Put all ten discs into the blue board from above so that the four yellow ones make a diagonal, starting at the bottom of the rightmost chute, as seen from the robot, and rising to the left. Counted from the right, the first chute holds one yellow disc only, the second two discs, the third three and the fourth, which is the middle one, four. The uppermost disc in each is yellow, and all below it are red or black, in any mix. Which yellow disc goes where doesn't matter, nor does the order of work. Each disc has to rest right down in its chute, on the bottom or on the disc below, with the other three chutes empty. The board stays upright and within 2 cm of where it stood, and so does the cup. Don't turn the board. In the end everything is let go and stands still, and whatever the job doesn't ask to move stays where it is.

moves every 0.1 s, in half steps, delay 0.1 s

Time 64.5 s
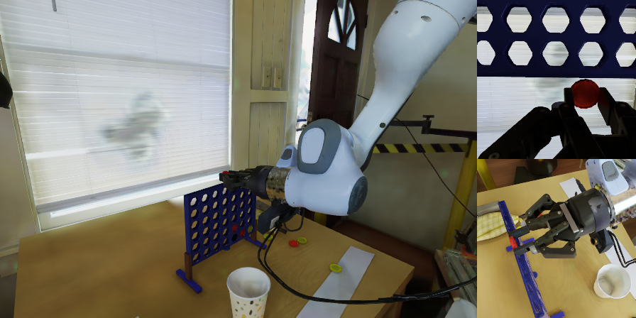C514 R489555407430513570430502429031e609454356

R496498498
hold
hold
R501500504
hold
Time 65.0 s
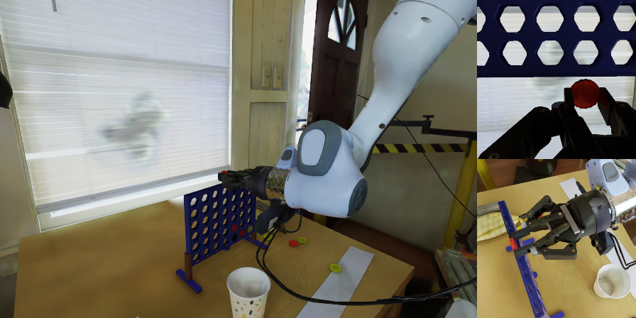C514 R488554407429512569430500428031e609454356

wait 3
R500504500
R500508500
R500514500
R500518500
R500516500
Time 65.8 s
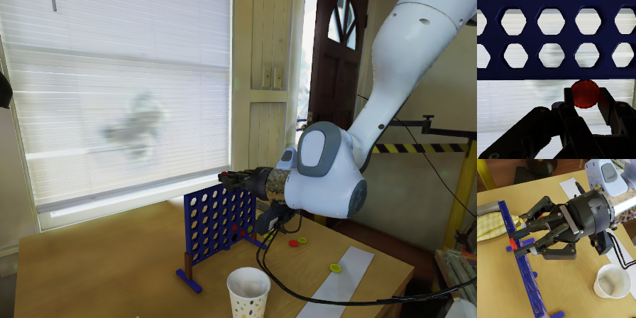C514 R489555407429512569430500428031e609455356

R500510500
R498504501
hold
hold
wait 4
R500500500500500500515
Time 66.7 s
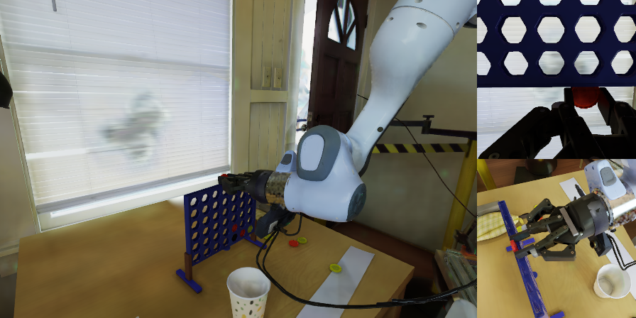C514 R488557407429512569430500428031e608455356

R500500500500500500515
R500500500500500500515
R500500500500500500509
R503488498
R505476496
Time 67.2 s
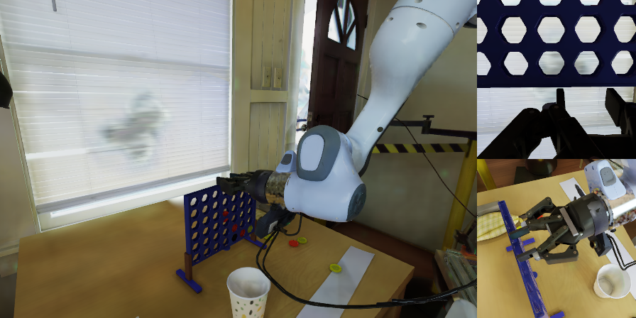C514 R488557407429512569430500428046e608455356

R518462474494502495500
R533452451489504488500
R544464425480506480500
R551478407477506472500
R550490413479504471500
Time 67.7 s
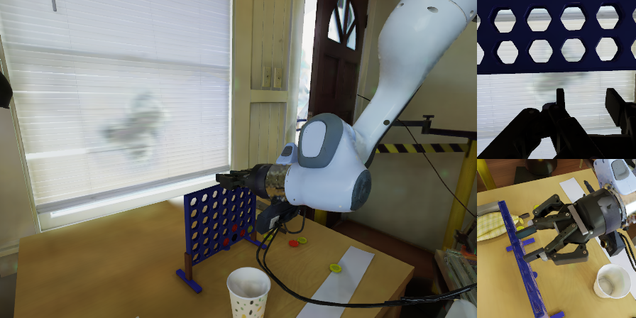C514 R489553401431519570429498430046e612453355

R544508412477504470500
R536520411475506469500
R529524421477504472500
R518528417477504472500
R510530413474504472500
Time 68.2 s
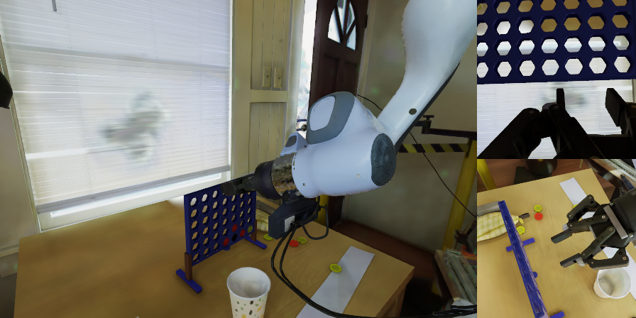C514 R494556386438540568425498433046e618449352

R504526422475502474500
R496528418474502472500
R494534415471502471500
R492534422475502474500
R488538417474502475500
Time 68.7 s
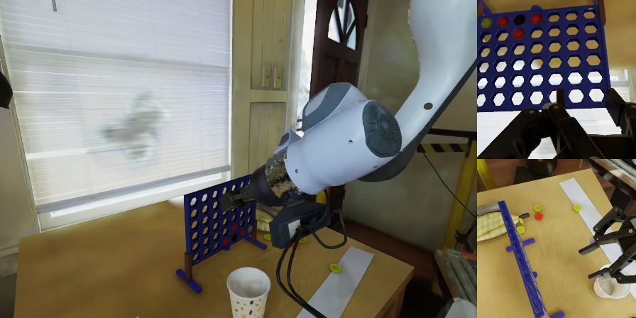C514 R495561372449559562422499437046e617450350

R486544411473502473500
R486540418474500475500
R484542415471500474500
R483544410469500475500
R483538420472500479500
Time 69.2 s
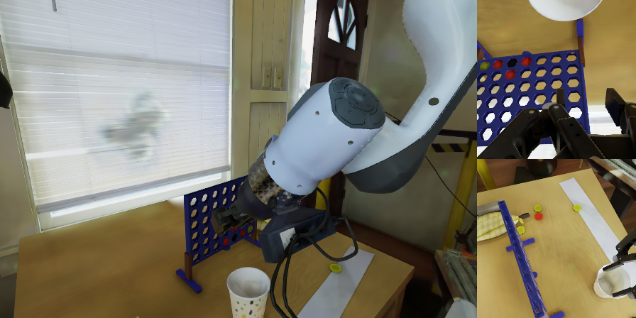C514 R494568358461575553420500440046e612452350

R482540416470500477500
R484544415469502475500
R485540424470502477500
R484544422470502477500
R486546421469502475500
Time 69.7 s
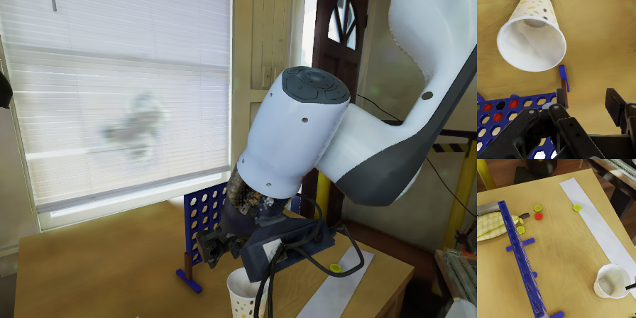C514 R492576343472588538418498443046e605456350

R489542428473502477500
R489552428472502476500
R490562430468502474500
R492558439470502477500
R491570454468502477500
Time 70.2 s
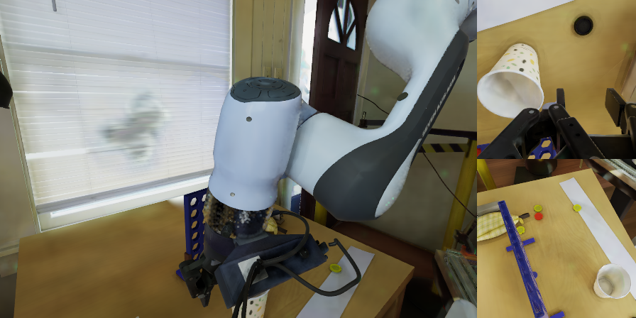C514 R490585331484596523416499446046e597462352

R493580468468502477500
R496574475469502478500
R496572481474502482500
R496564481479500486500
R497554480483498490500
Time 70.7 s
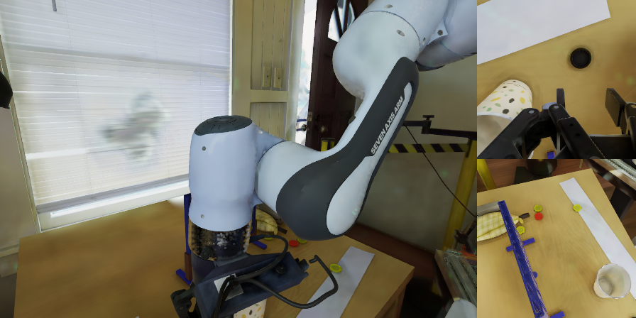C514 R490599328496600507413500450046e589471357

R496540478487498492500
R496530478489496496500
R494522479492496499500
R496518481492496499500
R497518482494496499500
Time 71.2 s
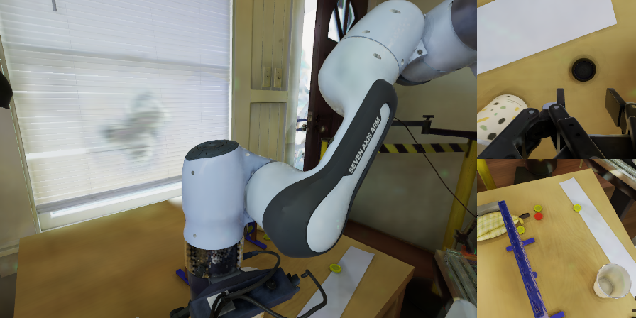C514 R490607328500600502413501451046e585477359

R496516485494496499500
R498512487
R496512488
R494512489
R496510491
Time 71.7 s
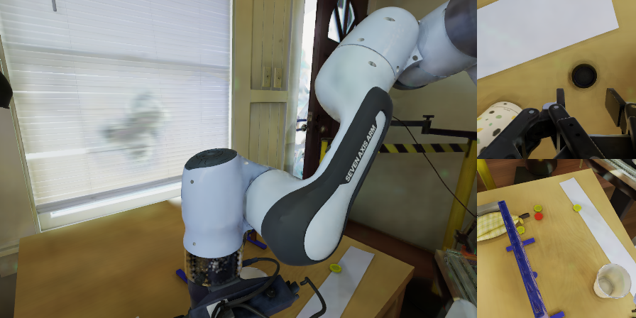C514 R490610327501600501413501451046e583479359

R496506491
R497502492
R495500494
R495498494
R496500495
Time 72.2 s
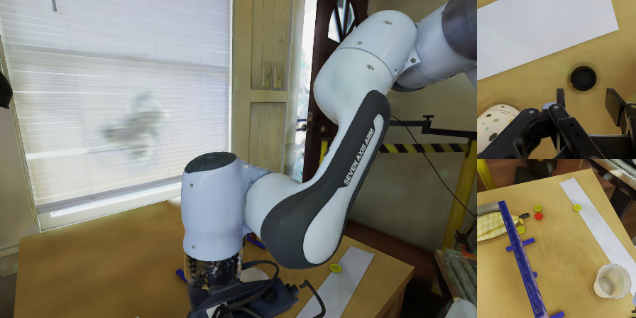C514 R490611326500600500413501450046e583480359

R498500494
R499500496
hold
hold
hold
